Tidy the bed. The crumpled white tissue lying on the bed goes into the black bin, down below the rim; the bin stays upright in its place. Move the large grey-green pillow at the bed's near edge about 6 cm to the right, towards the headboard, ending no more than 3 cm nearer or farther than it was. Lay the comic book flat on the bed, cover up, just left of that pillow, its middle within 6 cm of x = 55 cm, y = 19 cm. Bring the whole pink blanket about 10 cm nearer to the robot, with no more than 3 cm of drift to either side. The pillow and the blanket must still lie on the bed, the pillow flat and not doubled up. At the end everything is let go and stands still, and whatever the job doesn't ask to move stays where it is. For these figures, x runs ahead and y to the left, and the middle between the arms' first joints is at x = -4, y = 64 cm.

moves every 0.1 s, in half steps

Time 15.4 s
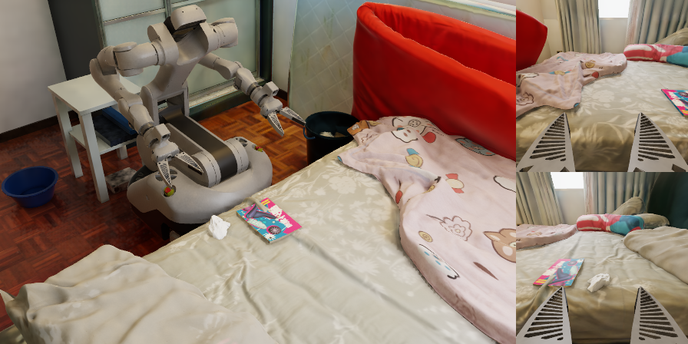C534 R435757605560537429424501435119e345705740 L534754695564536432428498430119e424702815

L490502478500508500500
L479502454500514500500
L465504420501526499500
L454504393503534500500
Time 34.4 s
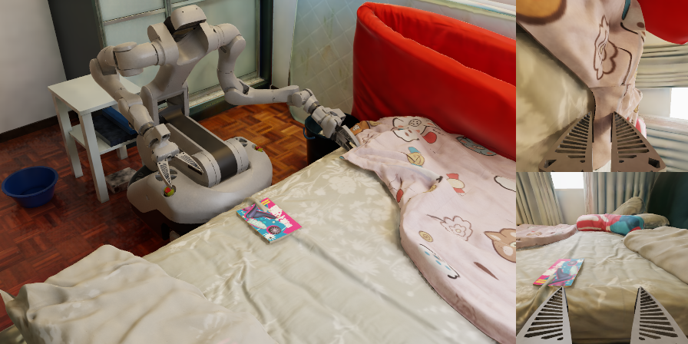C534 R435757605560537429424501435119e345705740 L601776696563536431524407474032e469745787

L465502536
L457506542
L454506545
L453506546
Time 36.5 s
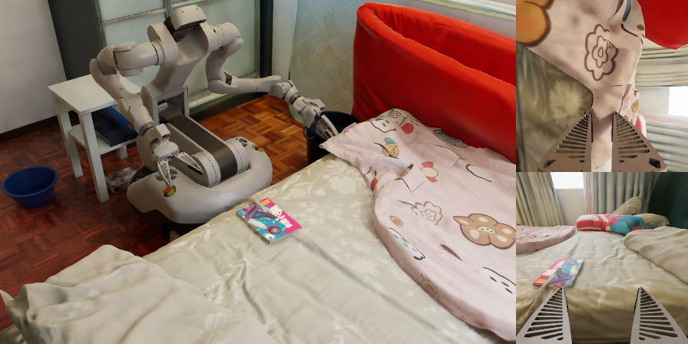C534 R435757605560537429424501435119e345705740 L581776718563536431524407473047e448736799

L500500500500500500529
L500502500500500500506
hold
hold
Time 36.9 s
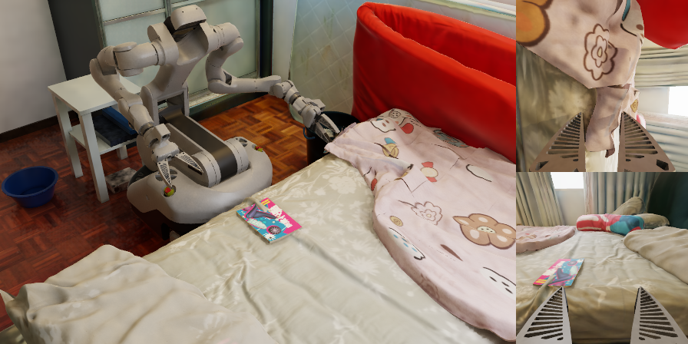C534 R435757605560537429424501435119e345706740 L581776718563536431524407473064e448736799

hold
R506502478500504500492 L488498513
R514506458500508500492 L476494527
R527508422500512500476 L464486537
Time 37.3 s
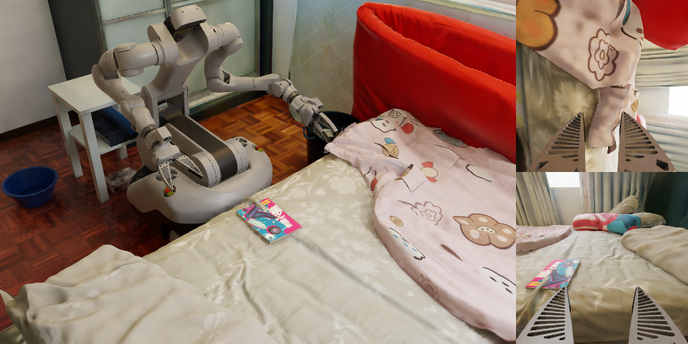C534 R436759599557538427421501438105e349714736 L578775721563536431524407473064e445734801

R536508398499516499480 L458482540
R544506378497520500470 L452468535500500500515
R548508370499520499479e597628388 L450452528500500500515
R549504366497520497469e605606382 L450444522501500501522e452440535
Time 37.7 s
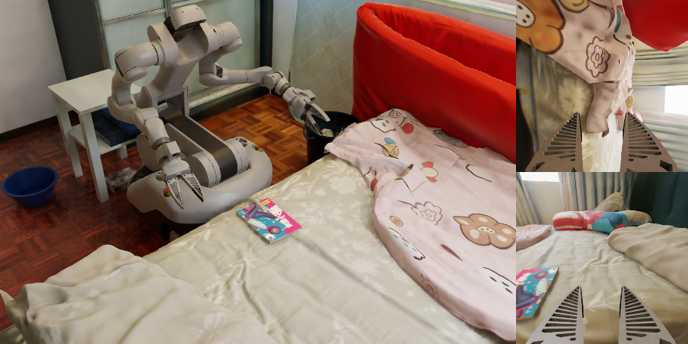C534 R443762576546538420413500450060e366738718 L570767728563535431523406474081e436726804

R550504367497520497479 L451446521501500501516e457434539
R549504366499522499468 L461460519501500501514
R550506367499522499479 L472470515500500500508
R549510369499520499469 L488484508
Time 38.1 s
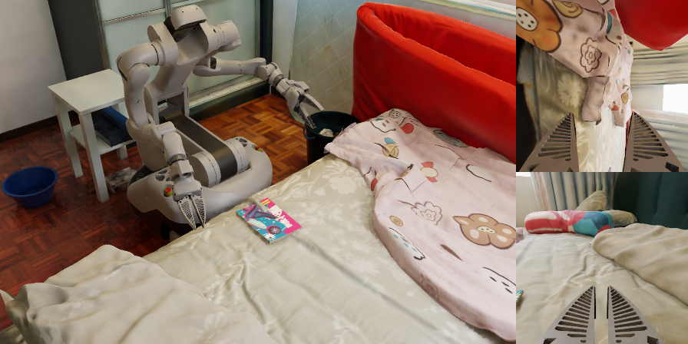C534 R451766550533538414407500464012e388749697 L563760731563536431524407473098e430717809

R545516373499520499479 L496494502e499480516
R532518378504524498500 L499494499e504480520
R526518385510524501500e598486392
R524522390513524501500e592474389
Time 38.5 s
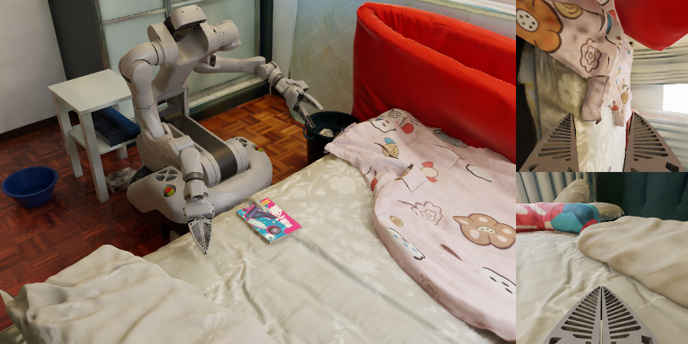C534 R457773526518543412402500480000e408748677 L562759732563536431524407473098e430714811

R520528391513524501500 L500498497
R521528397511522499500 L500498497
R525524401511522499500 Le505486515
R517514421508518500500 Le506482517
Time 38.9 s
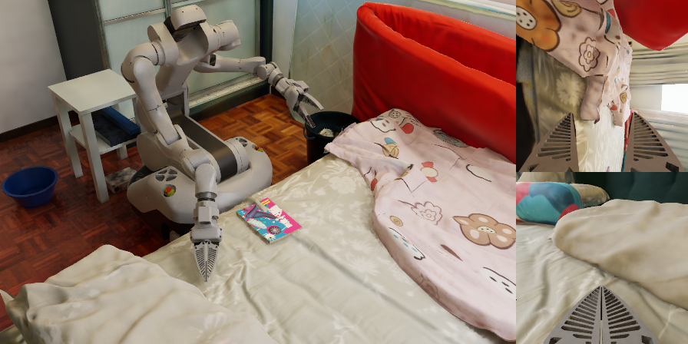C534 R459781507503552415400499496000e423739659 L563759731563535431524406474098e430714812

R517502443504512498500e534458433
R507498469501506499500e510480463
R501492484
R504494496
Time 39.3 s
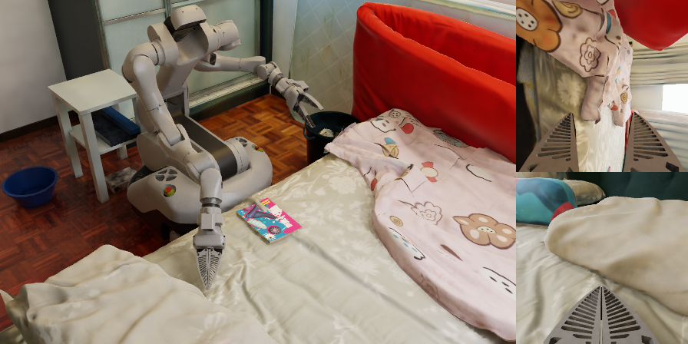C534 R460782502500553415400500500000e427735652 L562759731563536431524407473098e430713813

R504496498
R504496498
R504496498
hold
